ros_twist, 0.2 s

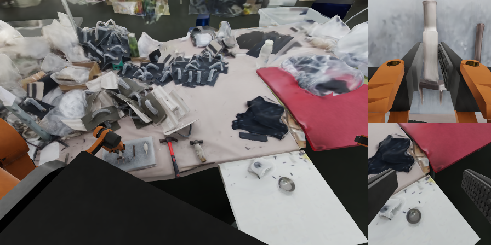R 620 -393 443, 74 1 -67, 2 -100 1, 72. L 358 593 60, 23 19 -95, 64 -77 -1, 18. Base. Head 27 50. Camera 51 26 942, 58 29 -77, 44 -90 -1

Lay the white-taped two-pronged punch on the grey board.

right_twist: {linear: {x: 0.000, y: 0.000, z: 0.000}, angular: {x: 0.00, y: 0.00, z: 0.00}}
right_gripper: {position: 0.072}
left_twist: {linear: {x: 0.002, y: -0.003, z: -0.023}, angular: {x: 0.00, y: 0.00, z: 0.00}}
left_gripper: {position: 0.000}
cmd_vel: {linear: {x: 0.000, y: 0.000}, angular: {z: 0.00}}
head: {pan: 0.00, tilt: 0.00}
